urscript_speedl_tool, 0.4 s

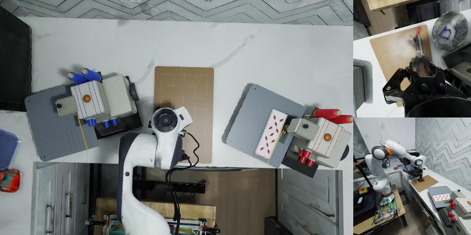R -35 1061 -21, -2 99 -11, -96 1 27, 60. Camera 1147, 0 100 3, 100 0 0

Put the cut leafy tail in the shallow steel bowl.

speedl(in_tool([0.123, -0.047, 0.002, -0.04, 0.23, 0.28]), a=5)
rq_move(80)
